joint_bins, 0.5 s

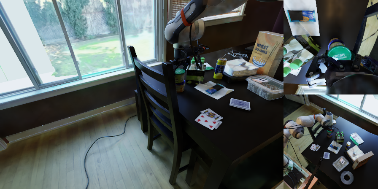R joints -9 45 -3 -80 2 125 -17, 720 -134 110, 0 1 -100, -7 100 1, 87. Camera 103 396 492, 77 -33 -55, -44 -90 -7

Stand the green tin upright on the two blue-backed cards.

115 98 128 75 127 150 115 180
